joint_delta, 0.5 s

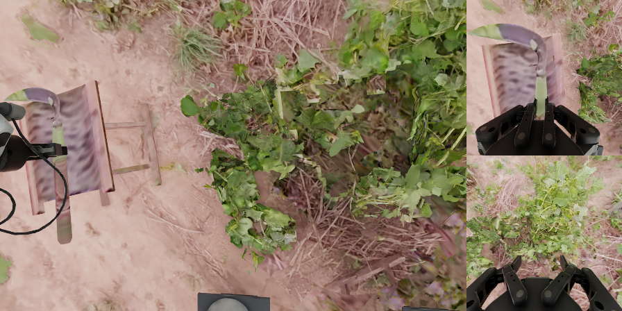R joints -6 -63 -4 -159 -1 123 -10, 348 -357 520, 47 -3 -88, 1 -100 4, 90. L joints 95 41 -75 -95 37 104 9, 521 676 386, 4 -7 -100, 9 -99 7, 20. Camera 506 139 1033, 0 16 -99, 0 -99 -16

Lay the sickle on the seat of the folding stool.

L504499499493499504500480
